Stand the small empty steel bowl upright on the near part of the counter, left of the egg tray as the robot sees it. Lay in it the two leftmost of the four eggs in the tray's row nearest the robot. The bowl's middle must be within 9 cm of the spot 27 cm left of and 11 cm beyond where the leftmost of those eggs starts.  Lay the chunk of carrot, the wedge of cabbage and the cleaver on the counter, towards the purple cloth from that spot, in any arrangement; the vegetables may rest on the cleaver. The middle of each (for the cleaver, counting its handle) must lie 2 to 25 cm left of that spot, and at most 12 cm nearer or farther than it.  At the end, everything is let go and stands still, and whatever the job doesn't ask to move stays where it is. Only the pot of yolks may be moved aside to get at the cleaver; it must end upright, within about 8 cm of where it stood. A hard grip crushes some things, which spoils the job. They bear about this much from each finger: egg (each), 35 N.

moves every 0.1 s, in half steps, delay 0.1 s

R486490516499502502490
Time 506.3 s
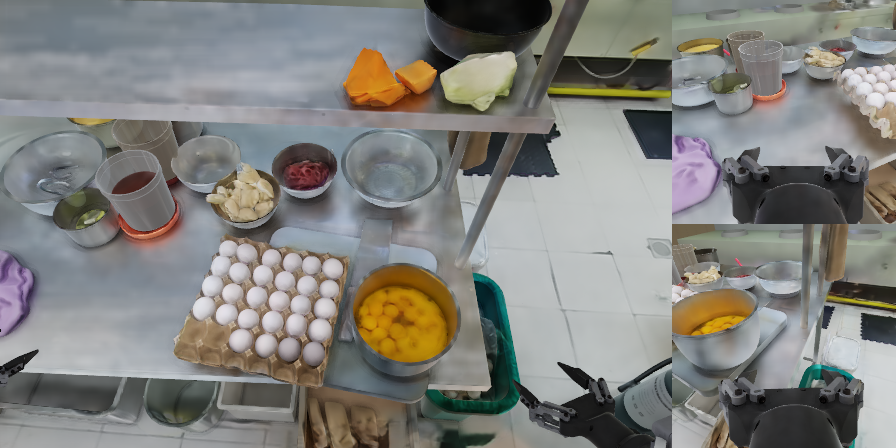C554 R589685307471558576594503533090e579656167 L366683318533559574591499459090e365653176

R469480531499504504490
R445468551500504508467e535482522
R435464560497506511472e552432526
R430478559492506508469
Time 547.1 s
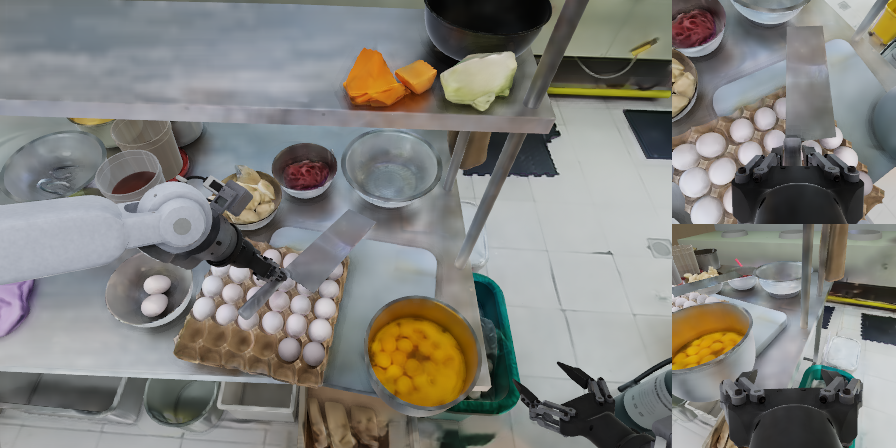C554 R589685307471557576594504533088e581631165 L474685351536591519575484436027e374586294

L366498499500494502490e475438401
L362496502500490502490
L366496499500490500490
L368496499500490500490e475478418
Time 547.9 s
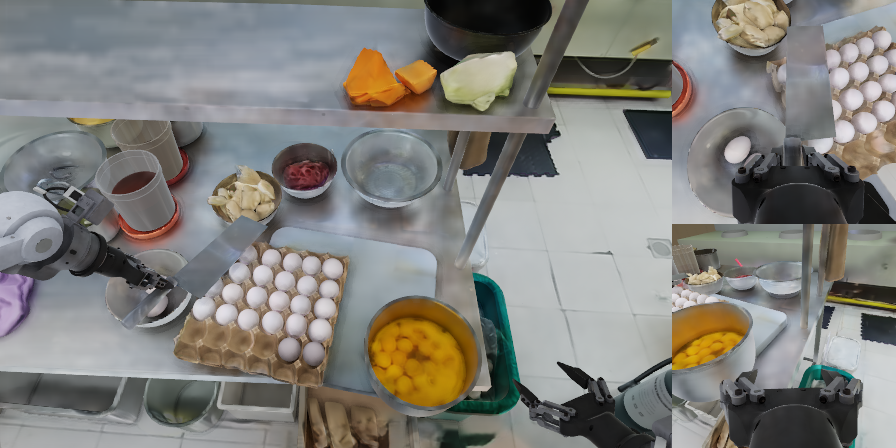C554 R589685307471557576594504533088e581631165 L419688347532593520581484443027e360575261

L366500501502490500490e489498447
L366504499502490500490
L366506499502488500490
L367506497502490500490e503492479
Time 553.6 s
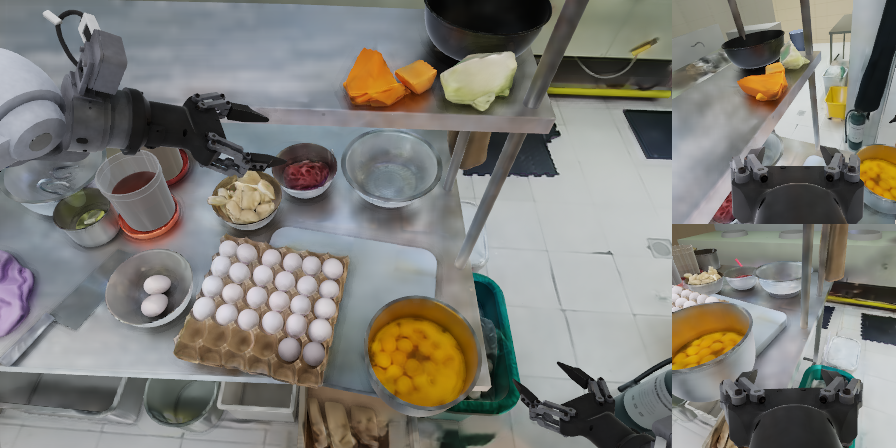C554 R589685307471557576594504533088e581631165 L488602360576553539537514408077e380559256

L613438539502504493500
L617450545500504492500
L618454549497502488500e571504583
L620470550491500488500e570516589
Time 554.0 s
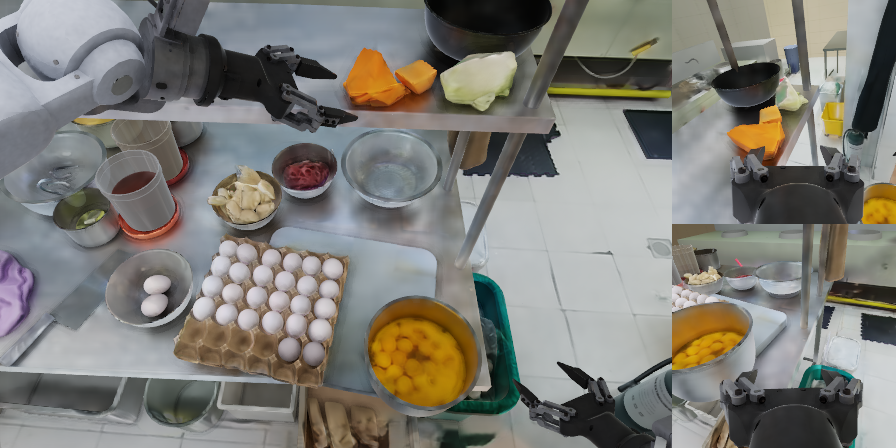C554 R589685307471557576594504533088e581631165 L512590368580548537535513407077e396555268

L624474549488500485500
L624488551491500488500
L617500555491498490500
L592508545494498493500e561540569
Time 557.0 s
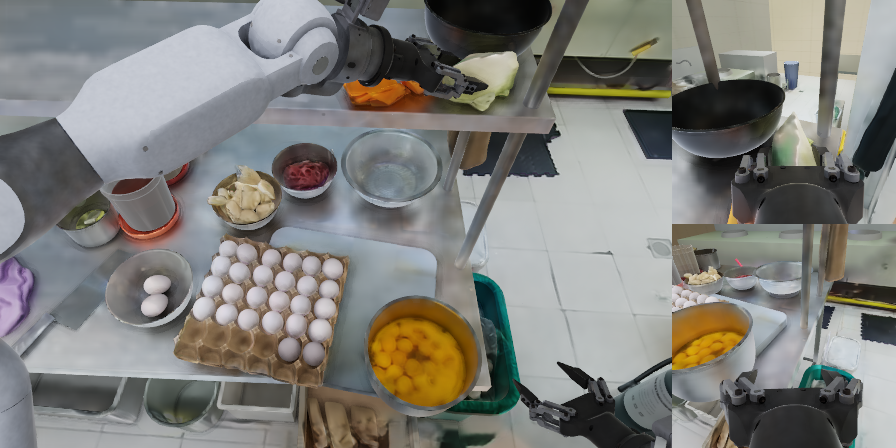C554 R589685307471557576594504533088e581631165 L557598388585541534537501407055e426571301

hold
L501480498
L501462496
L497438488
L489426482
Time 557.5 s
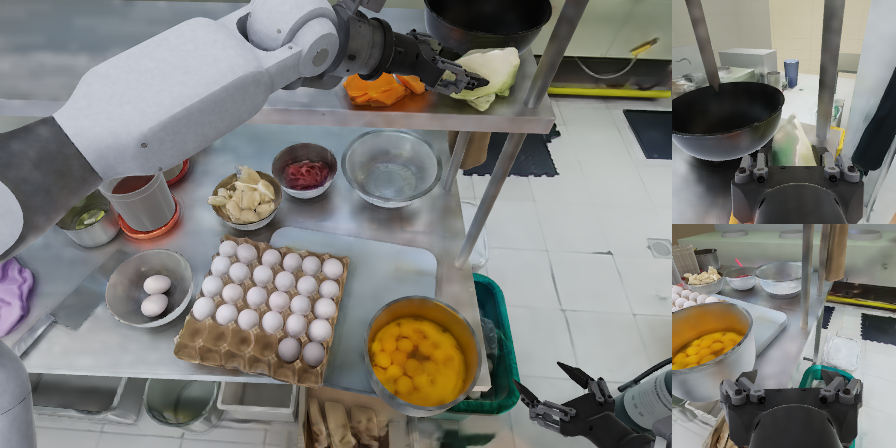C554 R589685307471557576594504533088e581631165 L557595387584542534537500407055e425570300

L458440463503504495490e440486484
L426456451504506493490e398486479
L400482439503508495490
L396496423502510501490
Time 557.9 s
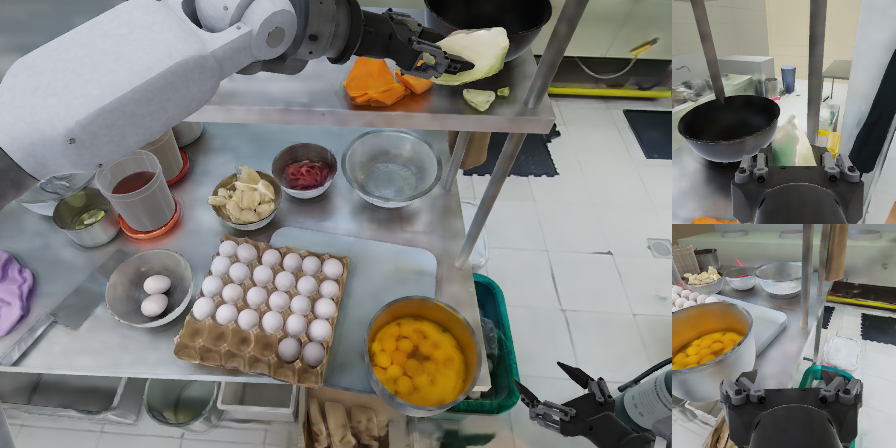C554 R589685307471557576594504533088e581631165 L545585379586539532535501406055e412567296

L389516429499506502490
L387530438497504503490
L388550448494504501490
L388556458
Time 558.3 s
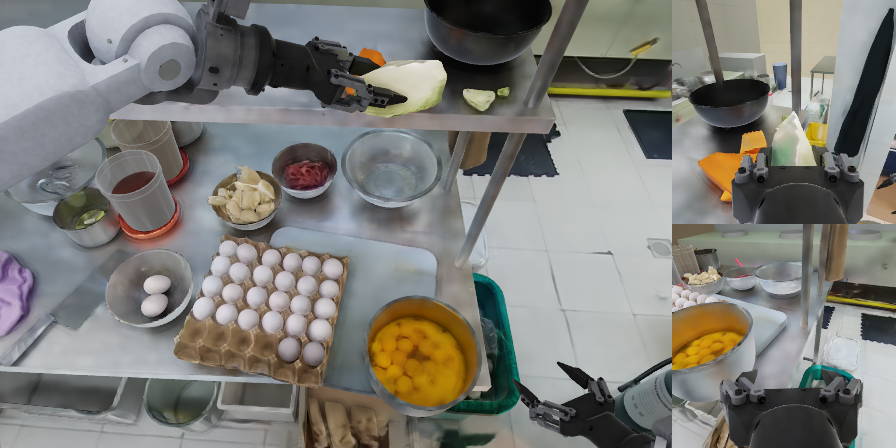C554 R589685307471557576594504533088e581631165 L522589366587541528531500405055e389567286

L386564473496498501490e409528449
L388568481494496501490e416530447
L387568494496492501490
L387570502498490500490
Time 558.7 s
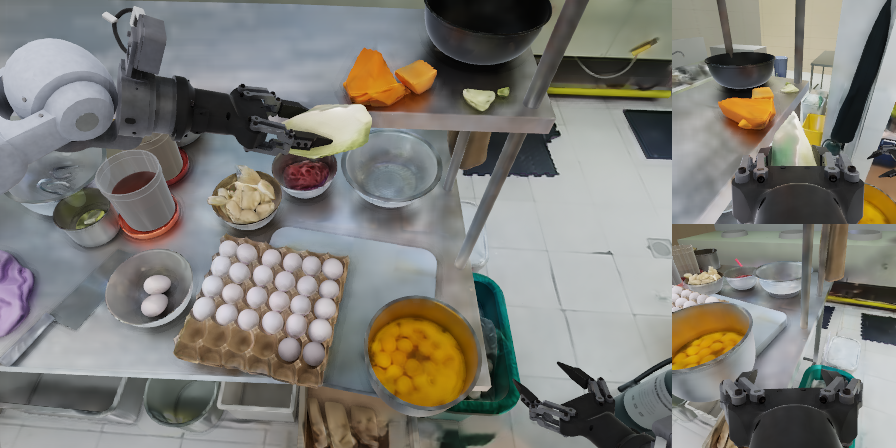C554 R589685307471557576594504533088e581631165 L498602362586543528533497406055e369574276

L389570503498490500490
L390568505498490499490
L390568507500490498490
L390568507500490498490
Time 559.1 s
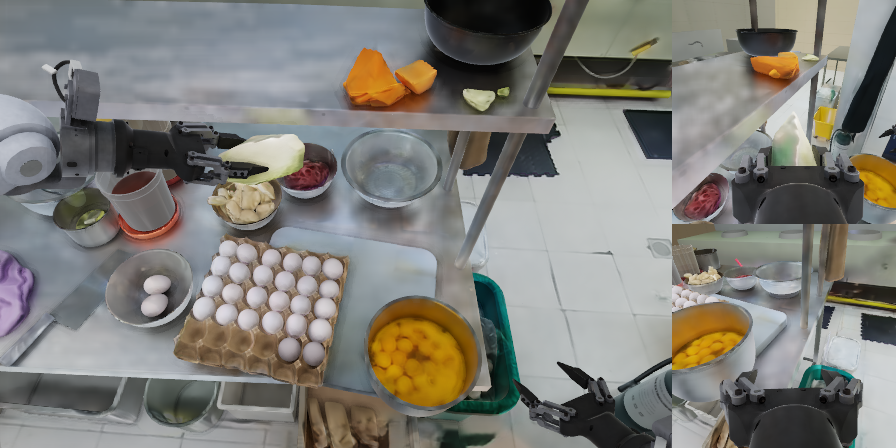C554 R589685307471557576594504533088e581631165 L475617363583544534540496408055e354587267

L392568505499490496490
L390568507499490496490
L390568507499490496490
L391568509501488496490
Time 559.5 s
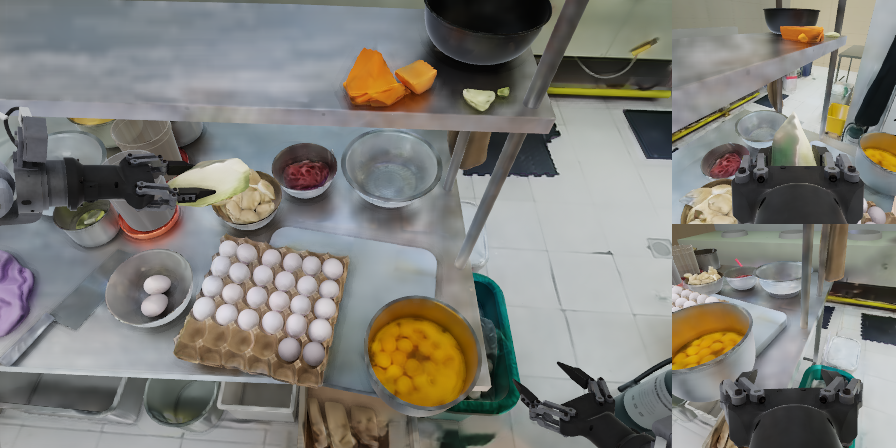C554 R589685307471557576594504533088e581631165 L451632365581543540546495411055e342604257

L391568509501488496490
L393568509501490496490
L388566514501490498490
L386566515501488498490
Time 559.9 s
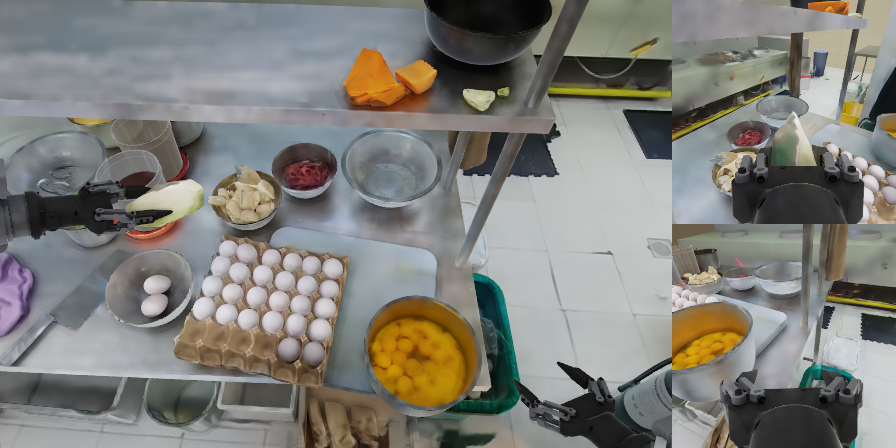C554 R589685307471557576594504533088e581631165 L428648366578542546552495415055e336626248

L388566516503488497490
L390568515503490497490
L388570516503490497490
L385572519502490500490
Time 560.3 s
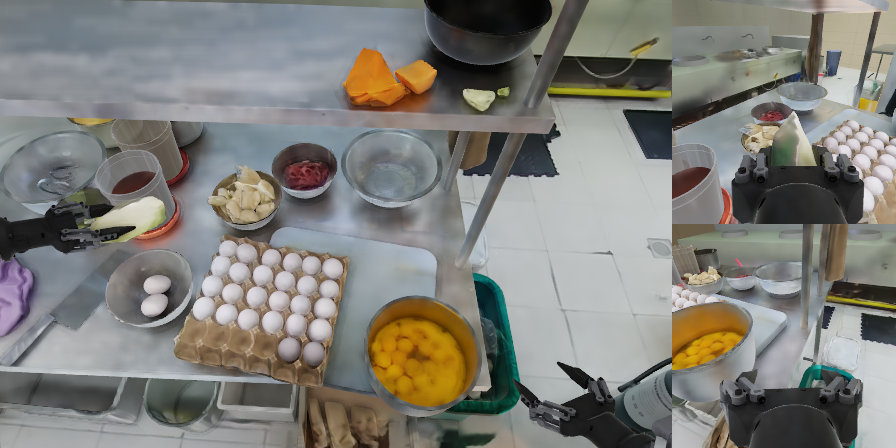C554 R589685307471557576594504533088e581631165 L406662369576540552558496418055e336644241

L385574519502490500490
L385576519500490502490
L383584517499490502490
L385584517501492504490
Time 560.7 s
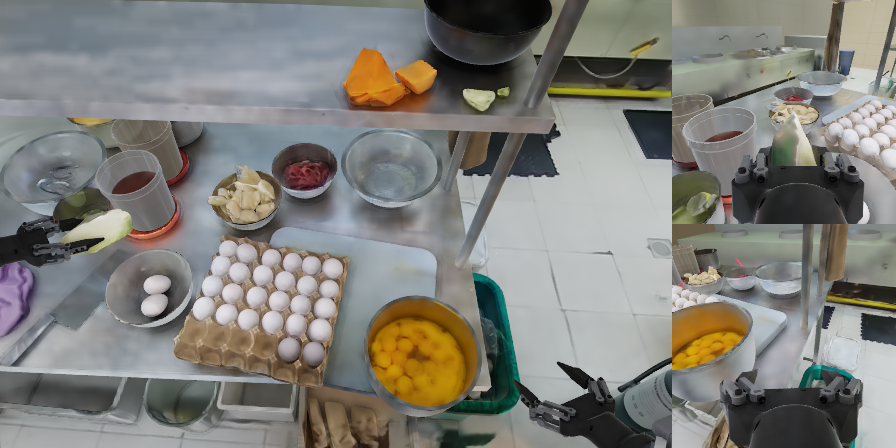C554 R589685307471557576594504533088e581631165 L384677372573539556562498422055e336646239

L390584515499492504490
L402580513497492505490
L432554507498494507490e508392564
L464558503e515408583
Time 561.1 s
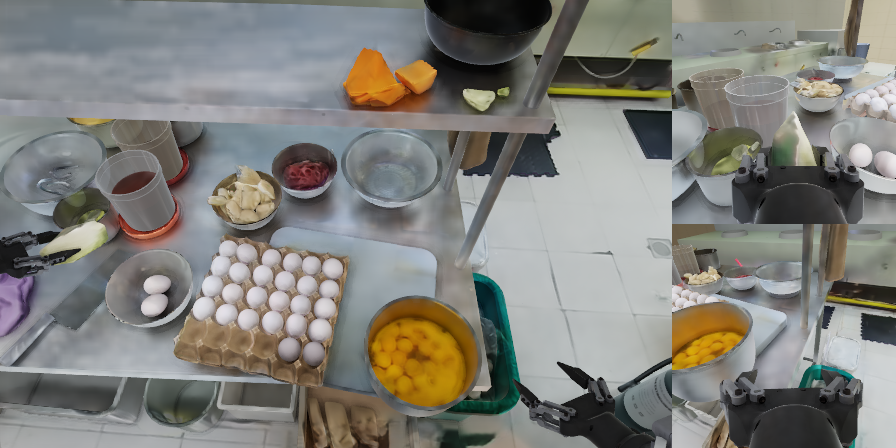C554 R589685307471557576594504533088e581631165 L364691375568540561567500425055e336633247

L477580506e520442596
L484608496495500503490
L490604494495498503490
L500566498
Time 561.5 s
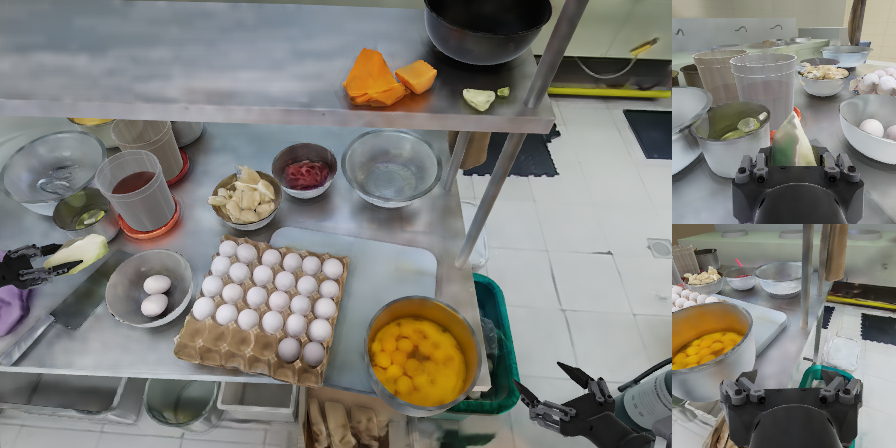C554 R589685307471557576594504533088e581631165 L360706375568540561566500425055e339623261

L500542500
L497516503500500500518
L499504502500500502518
L500500502500500502515
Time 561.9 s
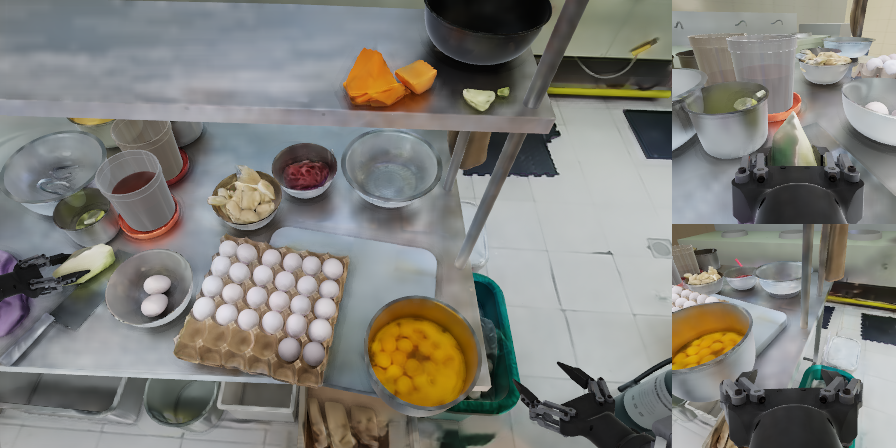C554 R589685307471557576594504533088e581631165 L360713375568541561567500425062e340624267

hold
hold
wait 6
L485484489
L471466476
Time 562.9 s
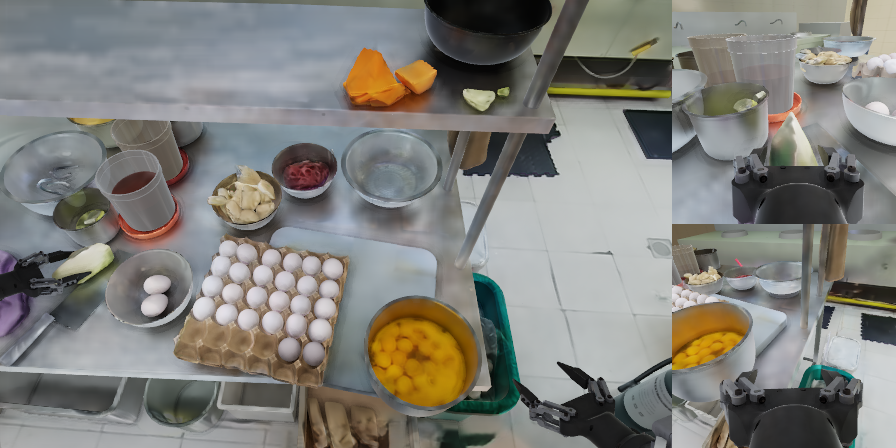C554 R589685307471557576594504533088e581631165 L360713375568542560566500425071e340624266

L466450473
L468442473
L505432486505508495500
L540426502506512490500
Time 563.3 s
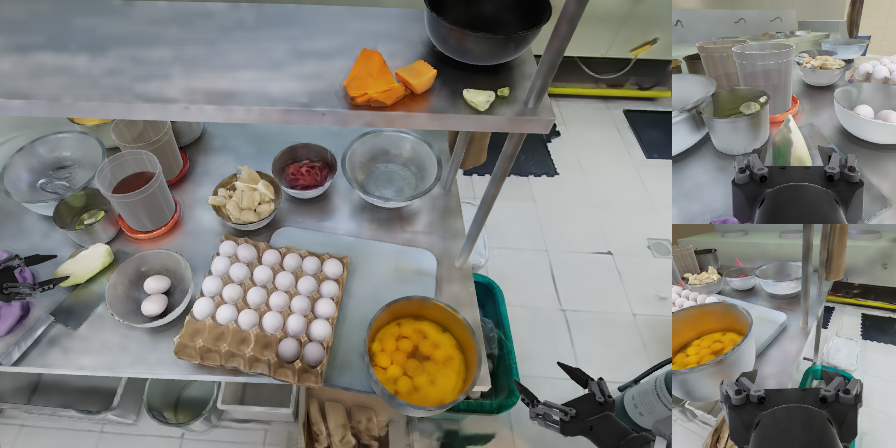C554 R589685307471557576594504533088e581631165 L354705368568542559566499425071e337625254

L579420509502516493500e496516474
L601414509502520493500e496516474
L615400512504520491500
L614406508503516495500
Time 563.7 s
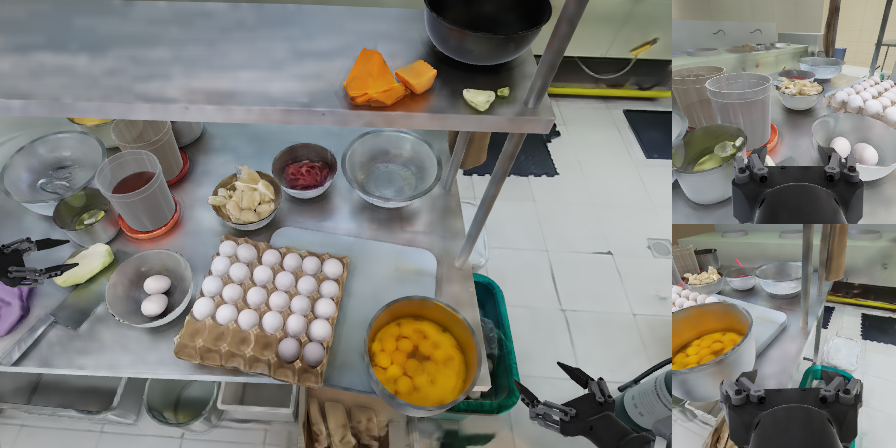C554 R589685307471557576594504533088e581631165 L370690369577539551557496418071e336628249

L612408502503514497500
L615404500505512497500
L613404496505510497500
L613406492504510499500
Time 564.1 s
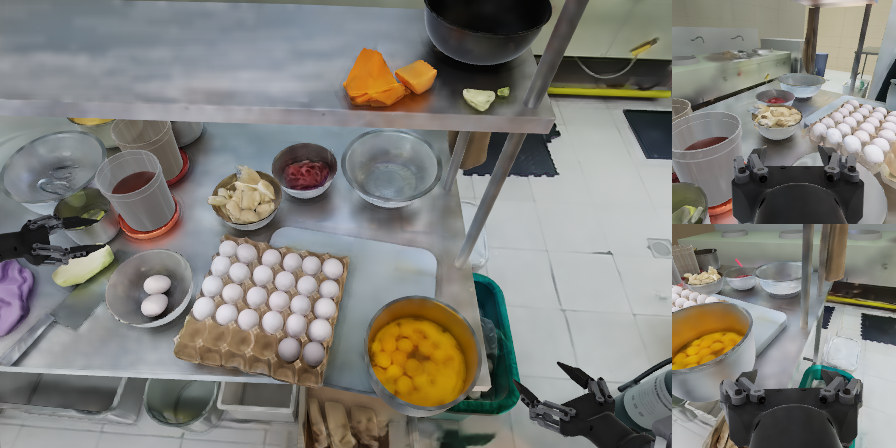C554 R589685307471557576594504533088e581631165 L392673369581537544550495413071e336631246

L612408492504510501500
L613408490507510502500
L612408486507508502500
L613410484507506502500
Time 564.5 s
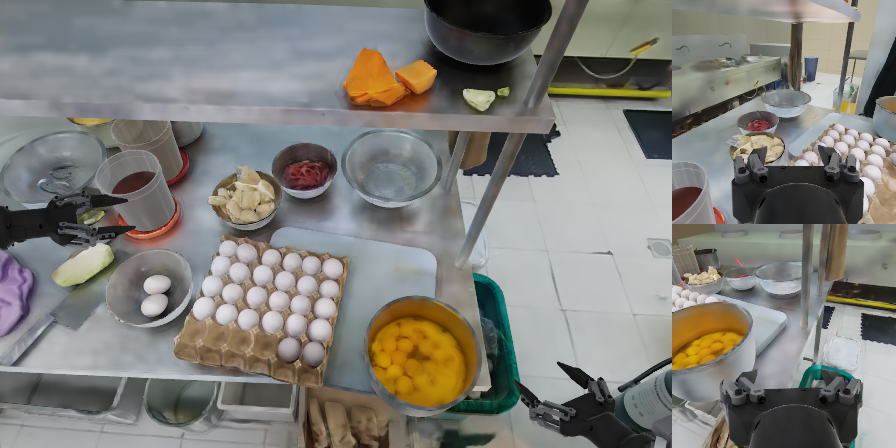C554 R589685307471557576594504533088e581631165 L413655368583537541545497411071e336628247

L613410484507506502500
L613412482507508504500
L609414481510506506500
L609414481510506506500e516446531
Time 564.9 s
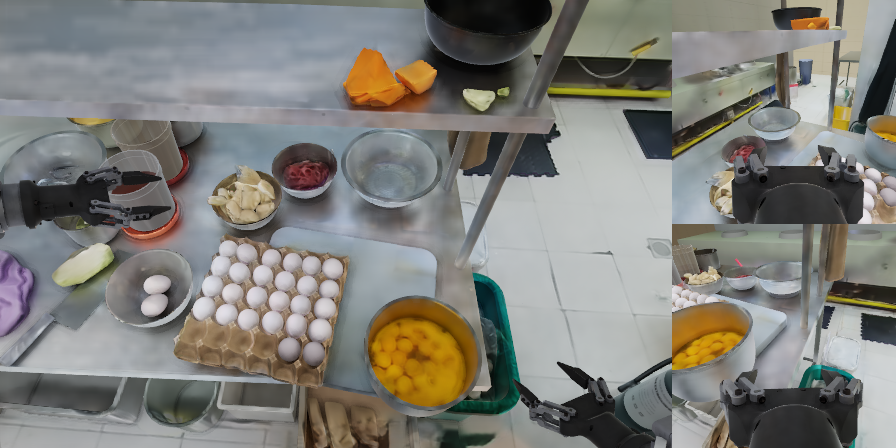C554 R589685307471557576594504533088e581631165 L436638366584537541543502410071e337618252

L610414478510506506500e521440534
L612416480510504506500
L611420480510504506500
L611416482510504506500
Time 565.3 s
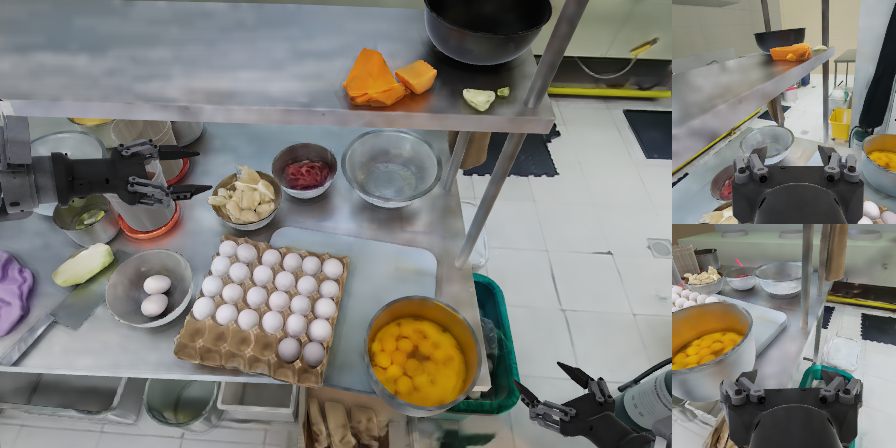C554 R589685307471557576594504533088e581631165 L458621363583537541541509409071e342605259

L609418489510502506500
L610416493510500508500
L611422513508498506500
L613426529507498504500
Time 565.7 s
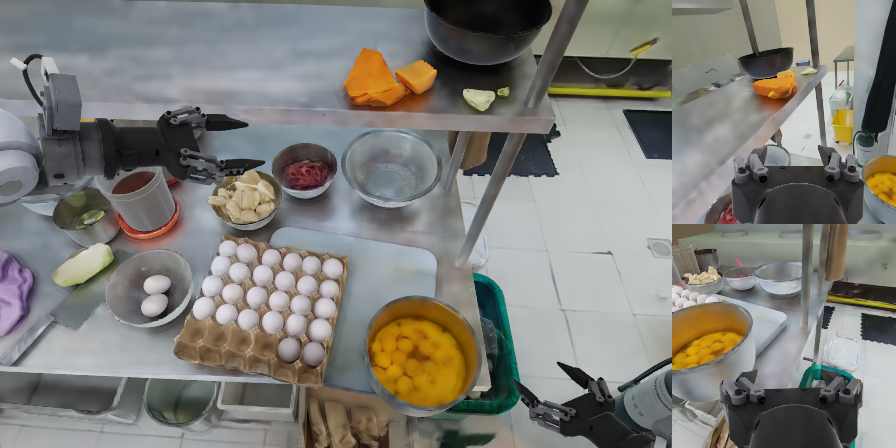C554 R589685307471557576594504533088e581631165 L480605362581538544541516410071e354587266

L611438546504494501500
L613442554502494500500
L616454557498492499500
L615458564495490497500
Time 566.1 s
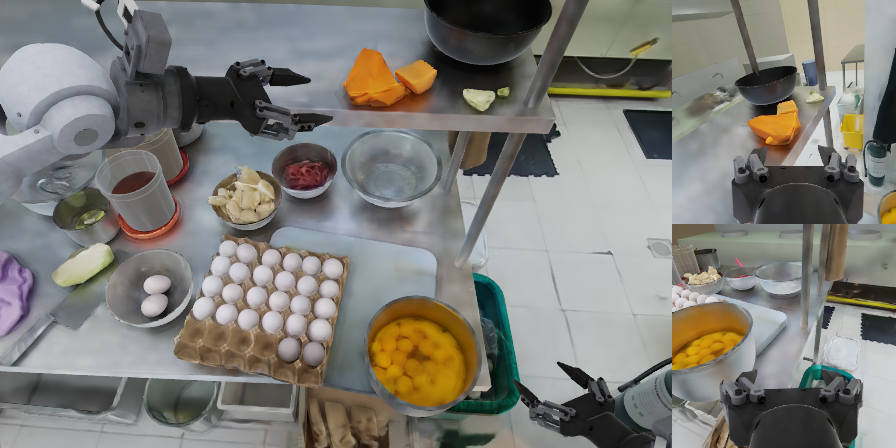C554 R589685307471557576594504533088e581631165 L503593371579538548544518412071e374572277

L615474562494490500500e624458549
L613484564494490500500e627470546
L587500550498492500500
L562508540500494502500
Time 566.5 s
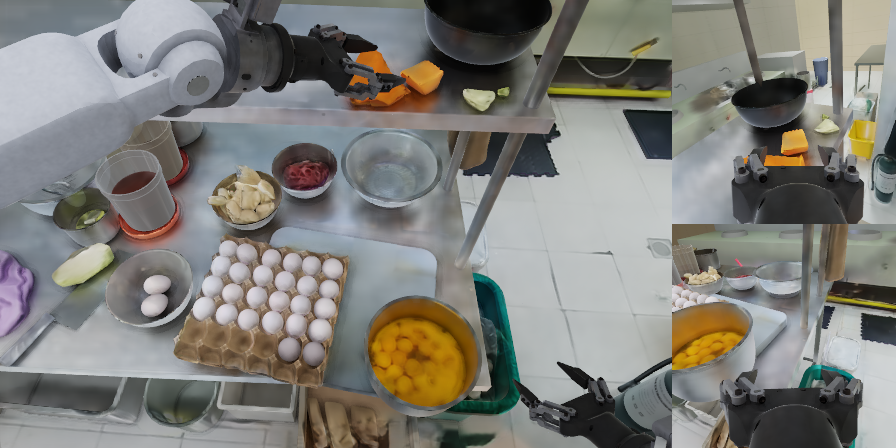C554 R589685307471557576594504533088e581631165 L526589383576540551550514415071e397564287

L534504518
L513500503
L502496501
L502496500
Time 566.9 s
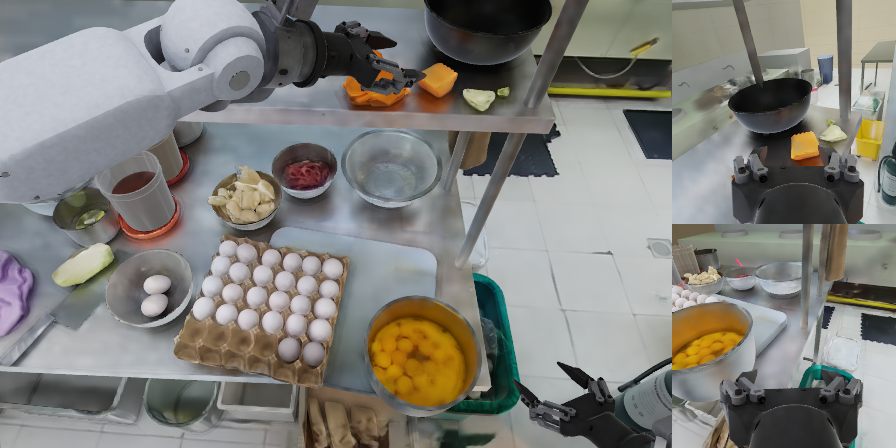C554 R589685307471557576594504533088e581631165 L532590386574541553552515416071e404564290

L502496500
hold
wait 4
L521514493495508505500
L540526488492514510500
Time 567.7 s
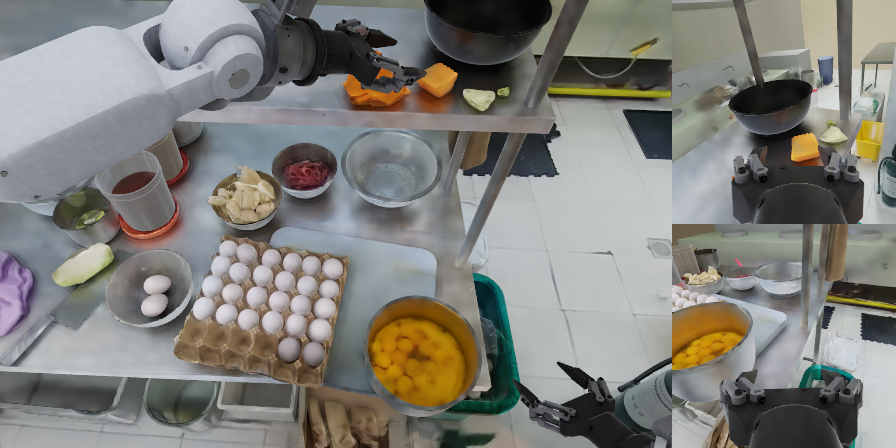C554 R589685307471557576594504533088e581631165 L532590386575542552551514415071e405564291

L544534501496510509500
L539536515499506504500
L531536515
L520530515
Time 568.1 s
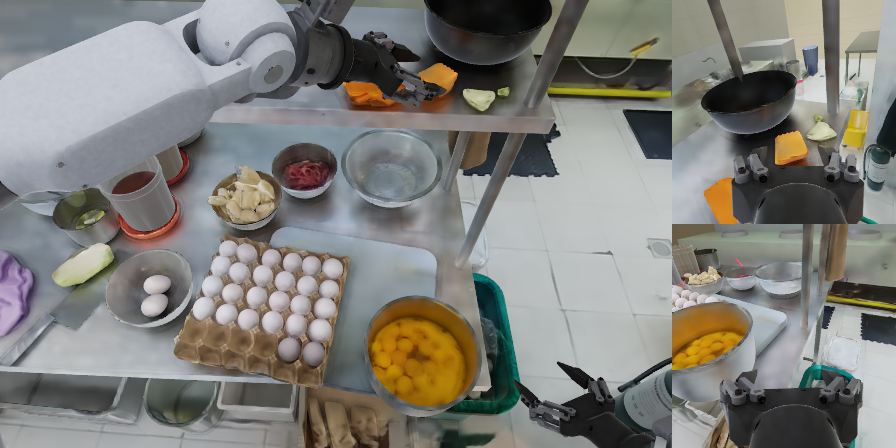C554 R589685307471557576594504533088e581631165 L541597386576547545544514411071e412566294

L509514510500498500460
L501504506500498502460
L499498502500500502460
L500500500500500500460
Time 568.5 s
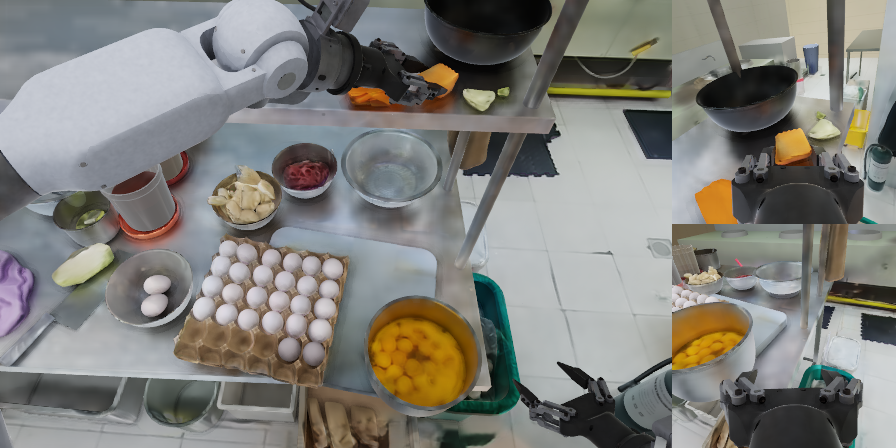C554 R589685307471557576594504533088e581631165 L543600387576548545544514411048e415567296

L498500500502500500460
L500500500502500500460
hold
hold
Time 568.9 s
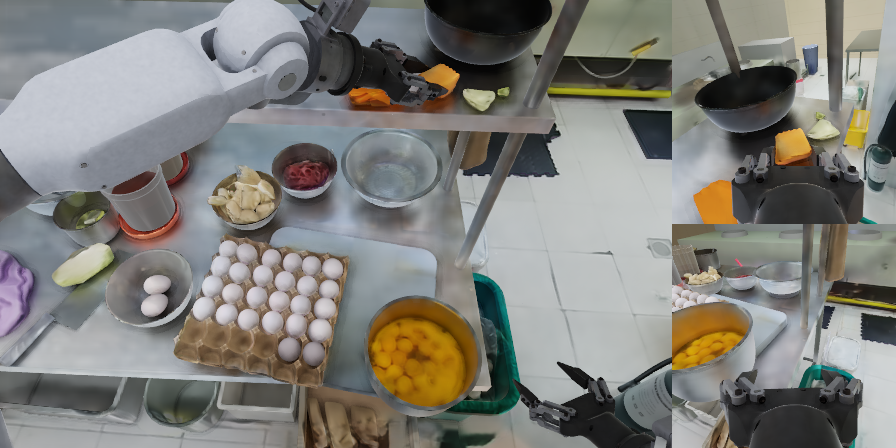C554 R589685307471557576594504533089e581631165 L543600387576547545544514411048e415567296

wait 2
L496480499
L495462497
L485436491
L480426485
L443438471506500499490
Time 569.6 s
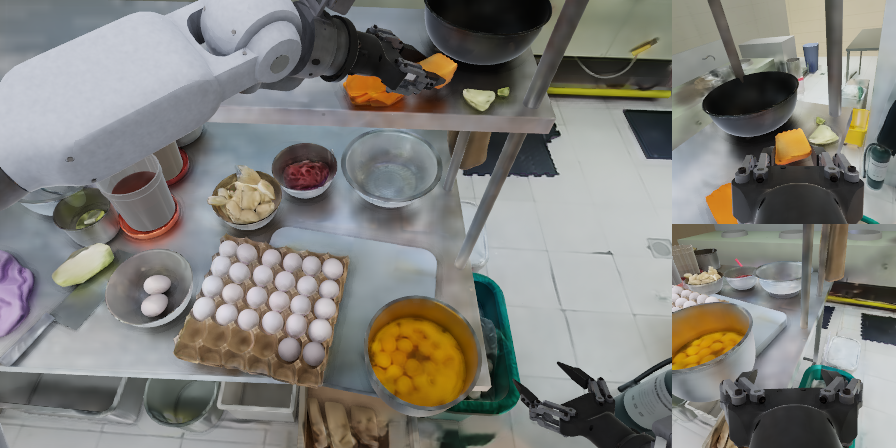C554 R589685307471557576594504533089e581631165 L540593386575548545544514412048e413565293

L410458461508500500490
L388484450
L385498445
L380512444502500501490e396500423
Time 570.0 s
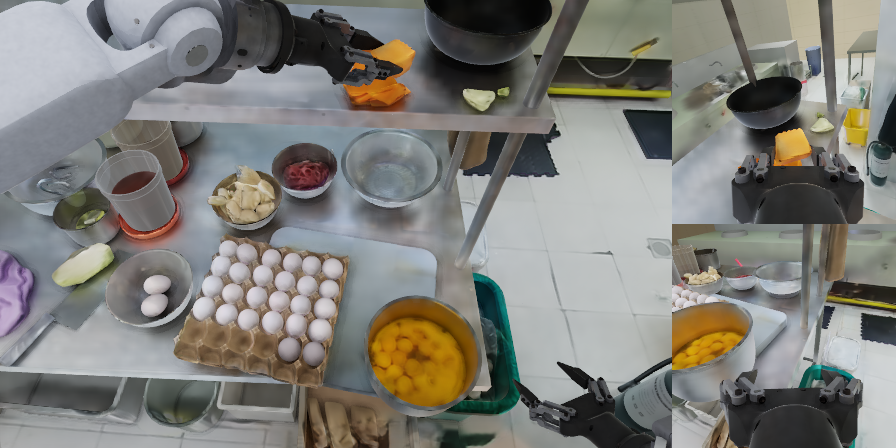C554 R589685307471557576594504533089e581631165 L521585378575546547545517412048e396562283

L381522446e402506416
L383544447499498502490
L385556455
L391570460496498501490
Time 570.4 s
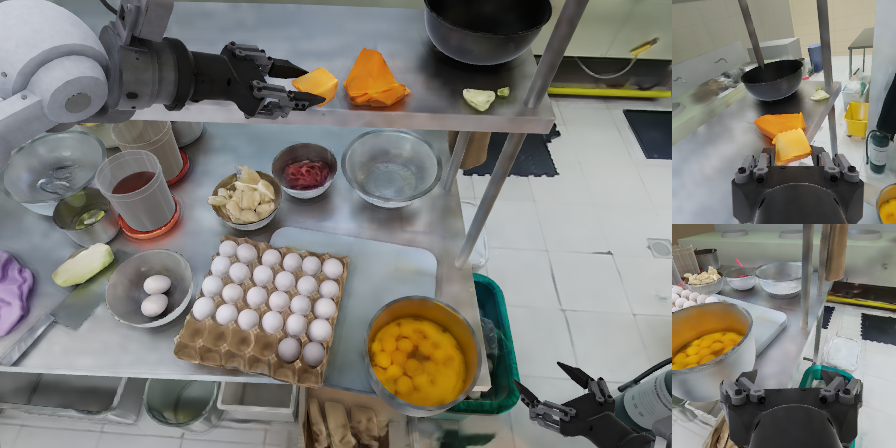C554 R589685307471557576594504533089e581631165 L495591369574546549546518413048e375566269

L395576467496496501490e421546440
L397580475496494501490e429548442
L396582481496494499490
L397584485495494497490
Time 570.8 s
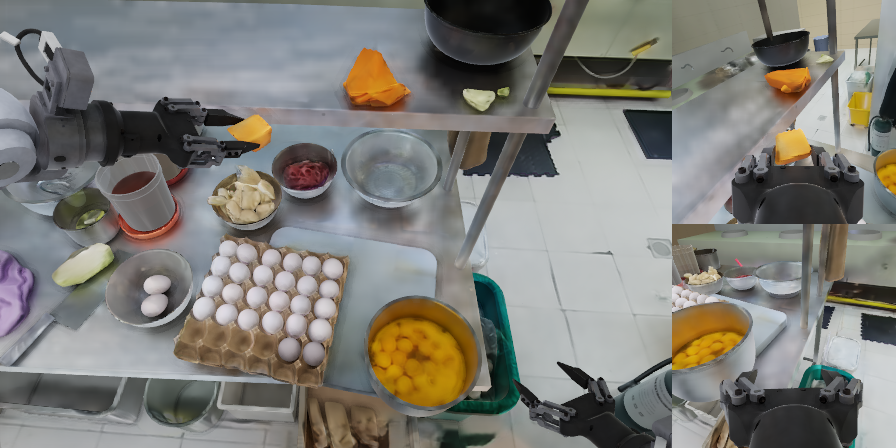C554 R589685307471557576594504533089e581631165 L472607364571548551549517415048e358577258

L400584486495494497490
L401584486495494497490e443584453
L400584488495494497490e448592449
L408574488498494499490
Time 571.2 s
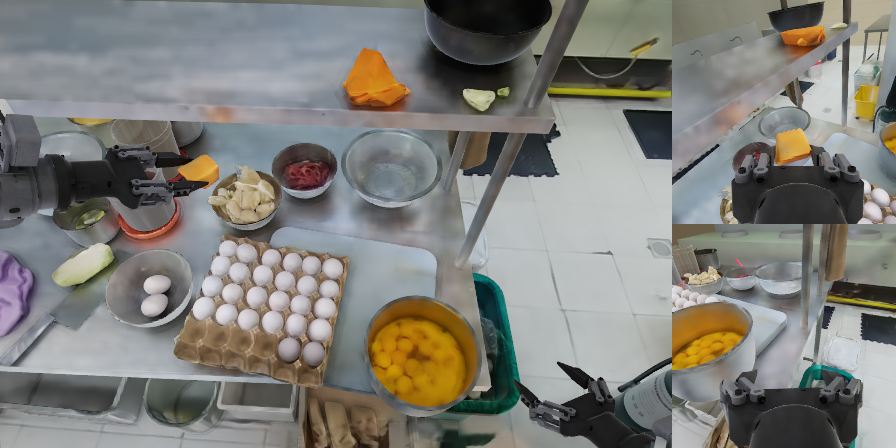C554 R589685307471557576594504533089e581631165 L450624362569549553554514417048e344595249

L419564492497494497490
L446544491497496497490e477580473
L464530495e488552478
L464526495500498498490
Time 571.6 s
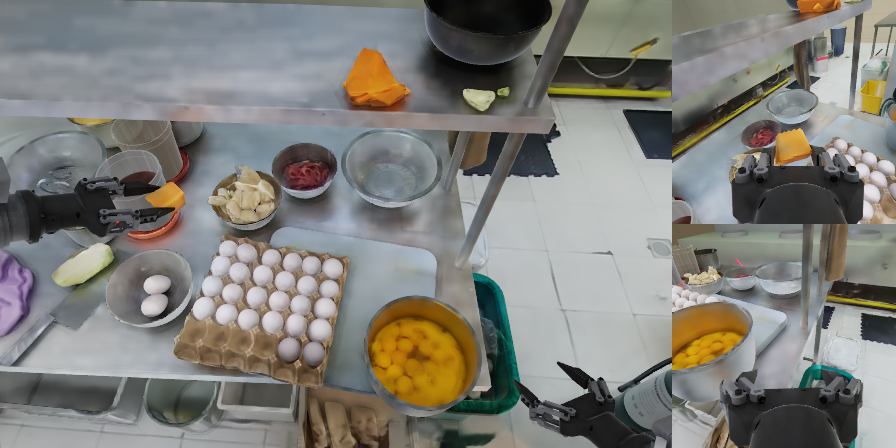C554 R589685307471557576594504533089e581631165 L435637360567550555557512419048e337614242

L458532496
L438546493501496496490e515428428
L405566493500490498490e527380411
L382594491494486501490
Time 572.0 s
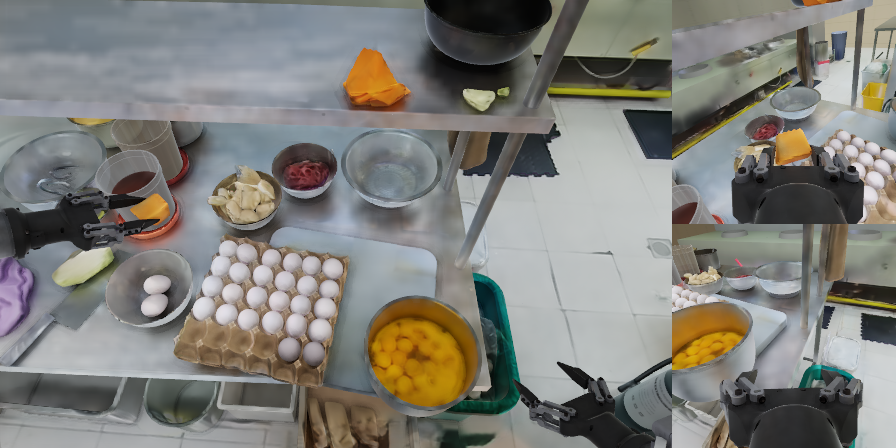C554 R589685307471557576594504533089e581631165 L425645359568548556559512420048e337615234

L388592489496490499490
L386590490496490501490
L384588490498490500490
L386588490500490500490
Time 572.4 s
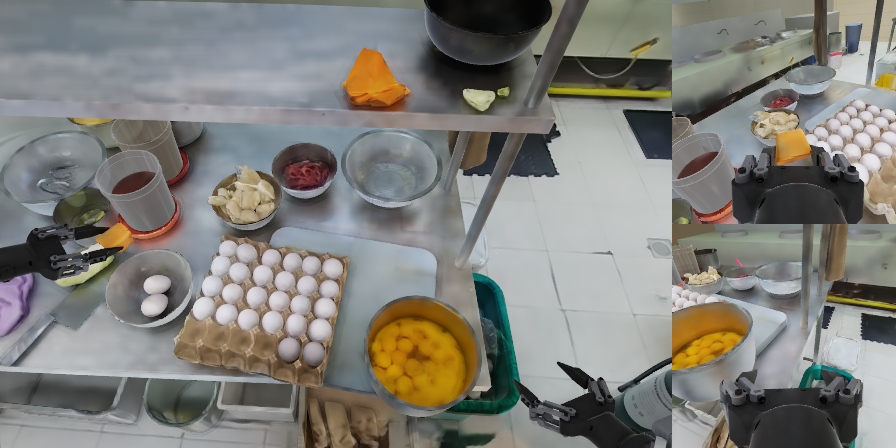C554 R589685307471557576594504533089e581631165 L403663357564548560563511423048e341604225

L384590488500488500490e506482507
L387590485499488502490e502488514
L384594484499490502490
L391592486500492502490
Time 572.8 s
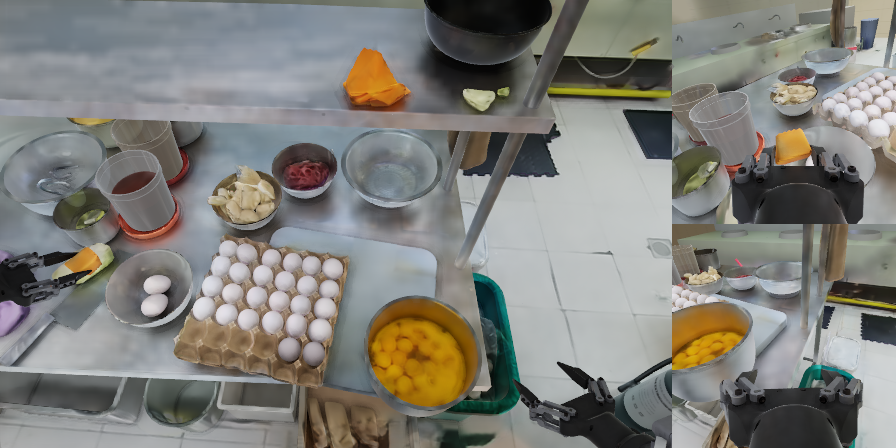C554 R589685307471557576594504533089e581631165 L381681355560547565568512428048e342602226

L393598486501490504490
L423594489502492501490
L450592492
L478588495
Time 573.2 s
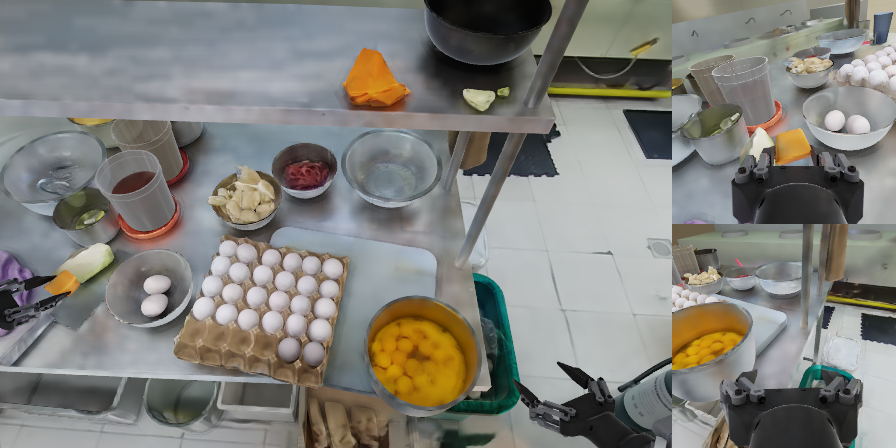C554 R589685307471557576594504533089e581631165 L364699352556547568571514431048e339608231

L487586499
L496562499
L496540499
L494514501500500502518
